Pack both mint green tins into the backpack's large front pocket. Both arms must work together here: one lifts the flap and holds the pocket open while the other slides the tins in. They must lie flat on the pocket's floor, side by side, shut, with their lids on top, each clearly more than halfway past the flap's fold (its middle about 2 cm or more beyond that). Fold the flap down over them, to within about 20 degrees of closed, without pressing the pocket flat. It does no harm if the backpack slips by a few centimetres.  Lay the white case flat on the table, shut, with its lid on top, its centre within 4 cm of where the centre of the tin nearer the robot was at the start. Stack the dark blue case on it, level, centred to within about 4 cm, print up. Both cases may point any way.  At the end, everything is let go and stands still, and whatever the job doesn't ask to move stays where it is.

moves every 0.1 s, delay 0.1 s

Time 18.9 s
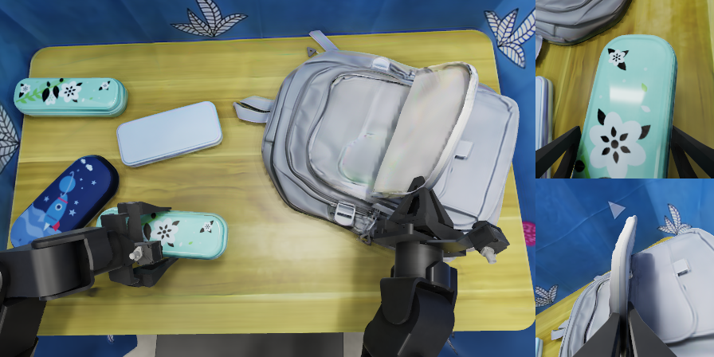C579 R550617272520521596586543472005e542639157 L454640254559577525512522403082e378626188

R506495498
R506495498
R506495498
R505495498
R505497498
R503499499
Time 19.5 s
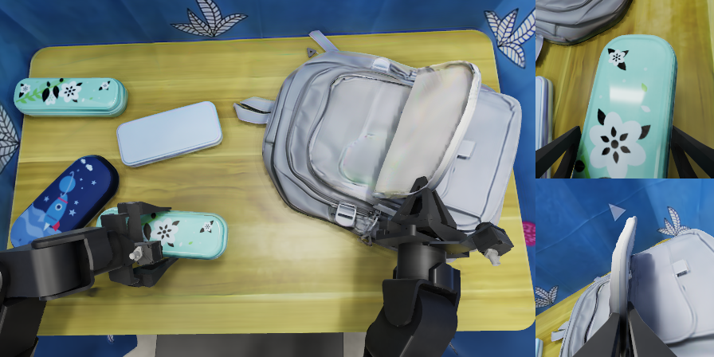C579 R551615272520521596586542472005e543639157 L454640254559577525512522403082e378626188

R503500499
hold
hold
hold
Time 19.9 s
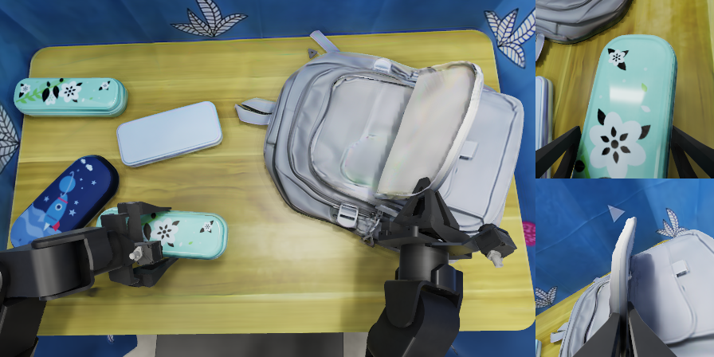C579 R551615271521520596586542472005e543639157 L454640254559577525512522403082e379626189

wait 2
L506497505
L512494511500499501490
L525488522500498501490
L538485528499499500490
